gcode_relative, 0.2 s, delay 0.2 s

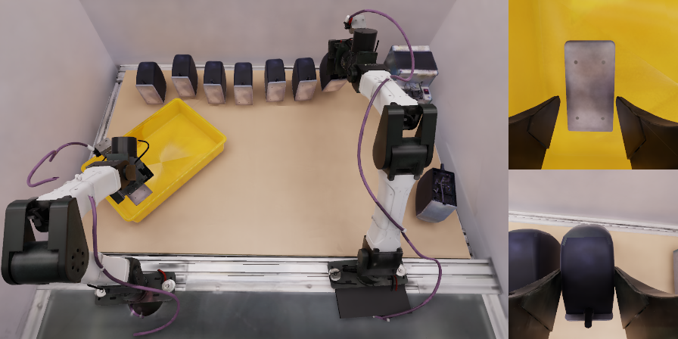R 624 -318 153, 89 3 -45, 3 -100 0, 61. L 291 348 27, 40 41 -82, 69 -72 -2, 69. Camera -117 -5 842, 47 -2 -88, -6 -100 -1

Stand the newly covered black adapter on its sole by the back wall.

T1 G91 G1 X3.3 Y-0.3 Z4.8 A0.0 B-2.0 C0.0 S82.4
T2 G91 G1 X-0.2 Y0.3 Z0.5 A0.0 B0.0 C0.0 S68.4
